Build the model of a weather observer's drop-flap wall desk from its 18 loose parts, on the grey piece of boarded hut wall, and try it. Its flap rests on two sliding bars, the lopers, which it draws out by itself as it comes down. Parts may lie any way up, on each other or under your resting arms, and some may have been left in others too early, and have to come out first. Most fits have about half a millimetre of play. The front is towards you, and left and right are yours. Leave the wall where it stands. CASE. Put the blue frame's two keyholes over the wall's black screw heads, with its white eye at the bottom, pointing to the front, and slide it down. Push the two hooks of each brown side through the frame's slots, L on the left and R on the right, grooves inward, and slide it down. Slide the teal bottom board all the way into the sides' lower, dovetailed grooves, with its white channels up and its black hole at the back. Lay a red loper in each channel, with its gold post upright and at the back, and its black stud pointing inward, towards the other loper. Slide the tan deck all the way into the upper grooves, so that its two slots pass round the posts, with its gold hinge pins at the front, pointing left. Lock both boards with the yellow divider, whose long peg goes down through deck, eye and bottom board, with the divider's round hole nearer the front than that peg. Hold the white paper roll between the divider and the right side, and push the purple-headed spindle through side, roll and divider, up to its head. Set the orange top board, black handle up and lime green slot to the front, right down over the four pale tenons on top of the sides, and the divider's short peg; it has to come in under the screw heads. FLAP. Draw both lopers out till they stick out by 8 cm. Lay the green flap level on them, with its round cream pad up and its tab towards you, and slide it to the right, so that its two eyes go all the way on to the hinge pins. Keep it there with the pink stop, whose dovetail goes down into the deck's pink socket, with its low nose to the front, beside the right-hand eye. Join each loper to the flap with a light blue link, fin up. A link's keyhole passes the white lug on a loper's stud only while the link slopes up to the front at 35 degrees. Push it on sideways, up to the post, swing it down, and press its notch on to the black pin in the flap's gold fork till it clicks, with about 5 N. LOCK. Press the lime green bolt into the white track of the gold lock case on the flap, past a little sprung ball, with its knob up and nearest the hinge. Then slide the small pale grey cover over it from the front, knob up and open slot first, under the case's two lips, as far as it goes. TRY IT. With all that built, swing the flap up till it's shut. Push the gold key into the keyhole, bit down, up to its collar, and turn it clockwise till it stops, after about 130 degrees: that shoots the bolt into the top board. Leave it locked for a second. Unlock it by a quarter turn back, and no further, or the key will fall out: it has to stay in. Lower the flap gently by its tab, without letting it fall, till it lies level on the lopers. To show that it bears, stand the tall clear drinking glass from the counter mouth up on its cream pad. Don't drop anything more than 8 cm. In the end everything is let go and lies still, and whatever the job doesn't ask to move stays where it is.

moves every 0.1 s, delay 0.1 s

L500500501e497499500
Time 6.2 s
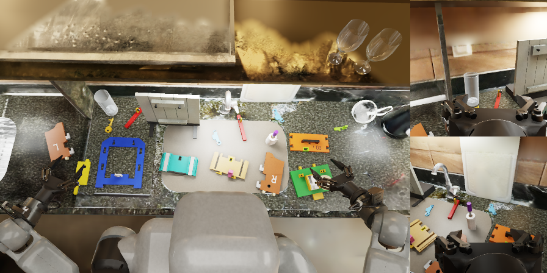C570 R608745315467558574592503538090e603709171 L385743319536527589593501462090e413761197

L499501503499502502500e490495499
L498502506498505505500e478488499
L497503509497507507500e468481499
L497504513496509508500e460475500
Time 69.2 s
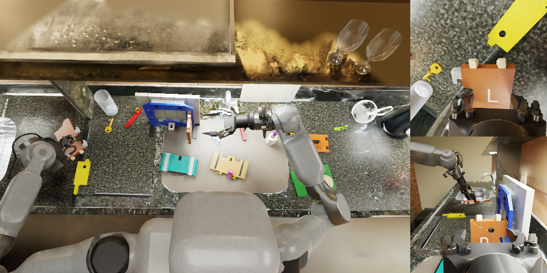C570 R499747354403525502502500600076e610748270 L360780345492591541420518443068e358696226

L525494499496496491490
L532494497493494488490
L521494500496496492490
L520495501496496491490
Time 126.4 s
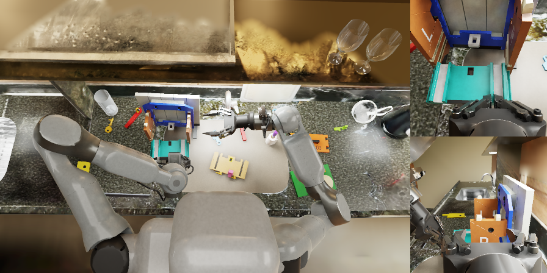C570 R499747354403525502502500600076e610748270 L477781333499584554600500502007e401671315

L500501497
L498501498
L497501498
L498501498
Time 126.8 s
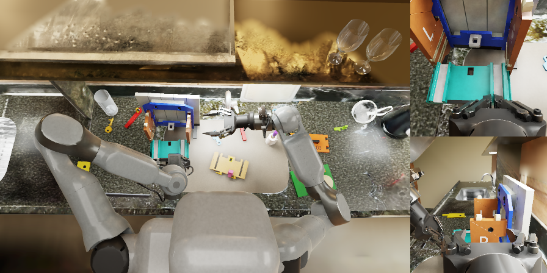C570 R499747354403525502502500600076e610748270 L477781332499584555600500502007e402670315

L499501498
L499501498
L499501498
L499501498
L499501498
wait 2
L499500499499501501495
L499500499499502501495
L499500500499502500495
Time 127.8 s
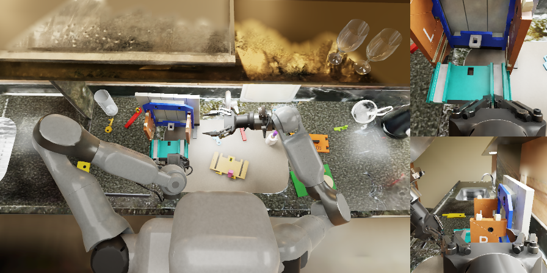C570 R499747354403525502502500600076e610748270 L476781332499584554600501501007e401670314

L499500501499503500495
hold
L500500501500502501495
L500500501500503500495
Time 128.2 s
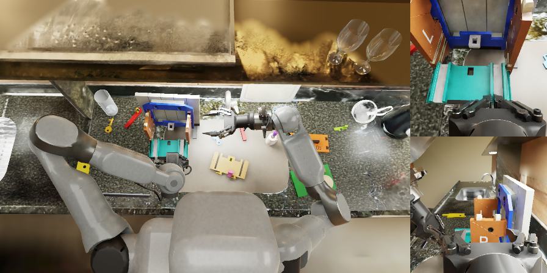C570 R499747354403525502502500600076e610748270 L476781333500584554600501499007e400669313

L500500501500503500495
L500499502e500494498
L500499502500503500495
L501499503
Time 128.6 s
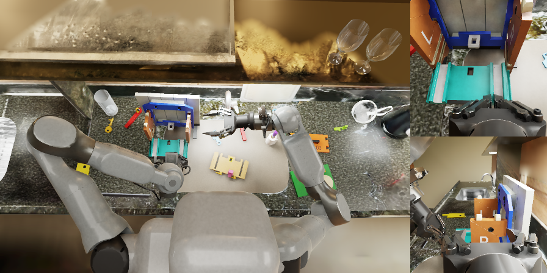C570 R499747354403525502502500600076e610748270 L475781333501584554600501496007e399668312

L501499503
L502499504501502500495
L503499505
L503498506
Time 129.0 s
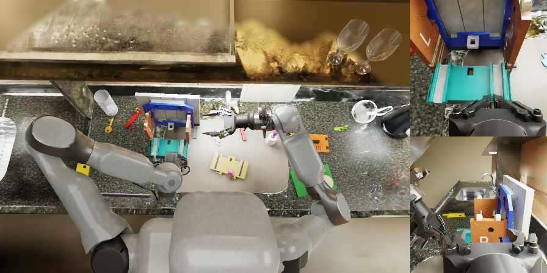C570 R499747354403525502502500600076e610748270 L475781333502584554600501494007e399668312

L503498508
L503498507
L503498507
L503498508
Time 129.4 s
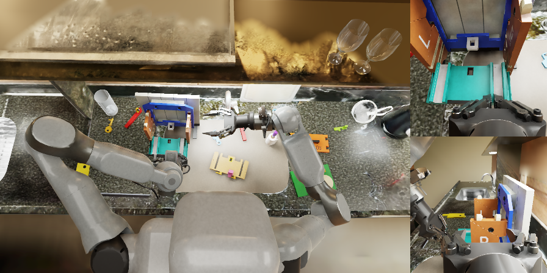C570 R499747354403525502502500600076e610748270 L475781334502584554600502493007e399667312

L503498510
L503498509
L503498508
L503498509
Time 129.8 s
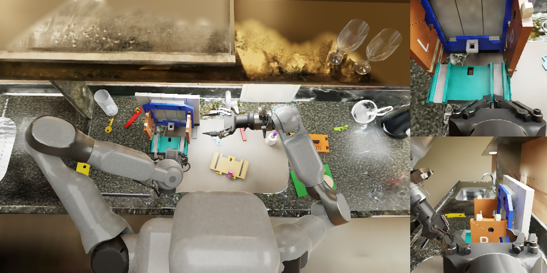C570 R499747354403525502502500600076e610748270 L476781336502584554600502493007e399667312

L502498509
L502498507e496505499
L502498505e497505500
L503498504
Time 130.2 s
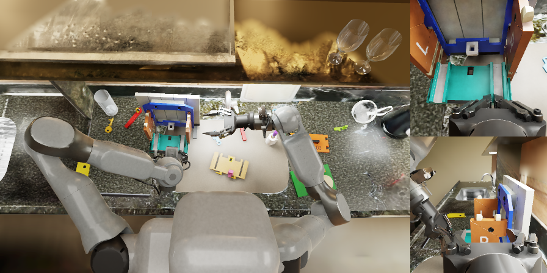C570 R499747354403525502502500600076e610748270 L476781338502584554600502493007e398668312

L502498504
L502498504
L503498504
L502498503
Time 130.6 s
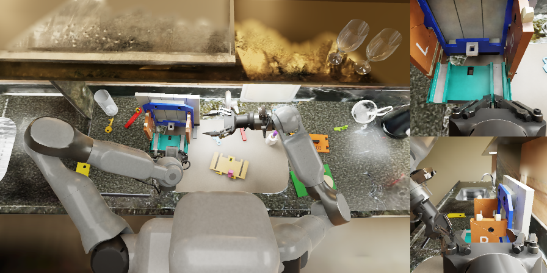C570 R499747354403525502502500600076e610748270 L476781338502584554600502493007e398668312

L502498501
L502498501
L502499501
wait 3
L501500502
L502500504500499500495
L502501505
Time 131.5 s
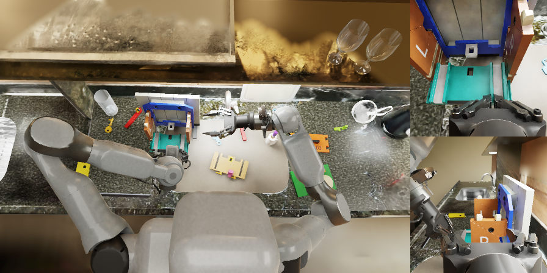C570 R499747354403525502502500600076e610748270 L476781339503584554600501493007e398669312

L501501504
L500501504
L501501504
L501501504
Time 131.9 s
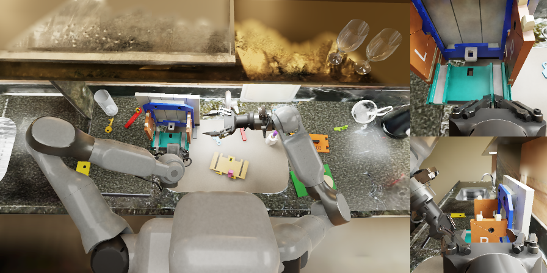C570 R499747354403525502502500600076e610748270 L477781341502584554600501494007e398669312

L500501502
L500501502e497506500
L500501503e496507500
L500501504
